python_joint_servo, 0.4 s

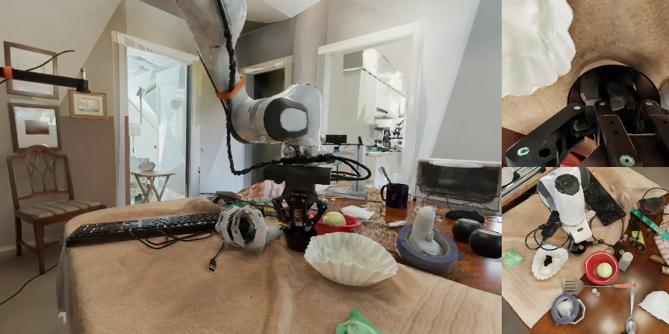R joints 4 38 -8 -105 8 145 -33, 654 -36 31, 4 1 -100, -41 91 -1, 21. Camera 168 -378 244, 68 73 -9, 73 -68 2
arm.servo_j([0.068, 0.664, -0.138, -1.826, 0.145, 2.527, -0.581])
arm.gripper.move(0.021)

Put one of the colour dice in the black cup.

arm.servo_j([0.058, 0.701, -0.129, -1.775, 0.175, 2.518, -0.618])
arm.gripper.move(0.036)
